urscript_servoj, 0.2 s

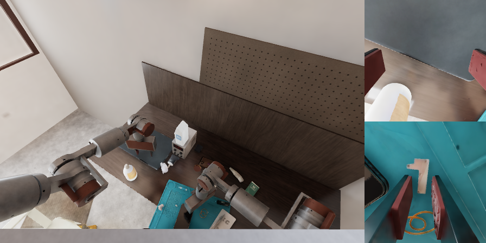R joints 122 -92 -143 -57 25 80 10, 314 -95 15, 0 0 -100, 57 -82 0, 17. L joints -125 -102 131 -36 -15 70 -29, 574 209 84, 1 0 -100, -12 -99 0, 78. Torso joints 364. Base. Camera 62 -1 981, 64 -1 -76, 0 -100 1
servoj([2.1352, -1.6107, -2.5013, -0.9902, 0.4291, 1.3973, 0.1662]) # right
rq_move(203) # right
servoj([-2.1782, -1.7842, 2.2853, -0.6217, -0.2556, 1.2171, -0.5022]) # left
rq_move(18) # left
set_torso([0.364])
set_base([0.000, 0.000, 0.0000])

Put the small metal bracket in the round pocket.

rq_move(255) # right
rq_move(19) # left
set_base([0.000, 0.000, 0.0001])
